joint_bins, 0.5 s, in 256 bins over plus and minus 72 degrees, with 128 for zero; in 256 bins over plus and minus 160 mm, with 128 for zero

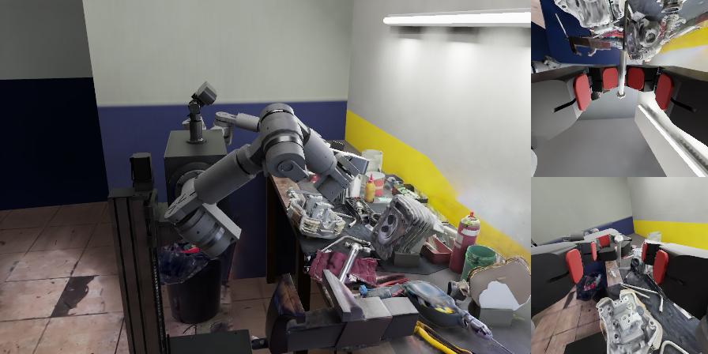R joints 41 69 112 94 67 52 -117, 536 70 292, 18 96 -21, 94 -23 -27, 106. L joints -17 18 26 -95 -4 -55 96, 540 150 242, 22 -97 -11, 98 22 0, 2. Torso joints 580. Base. Head 0 45. Camera 103 -1324 724, 14 93 -34, 99 -15 0

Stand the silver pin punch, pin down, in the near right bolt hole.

127 140 131 117 128 125 138 255 128 128 128 128 128 128 128 0 128 128 128 128 128 128
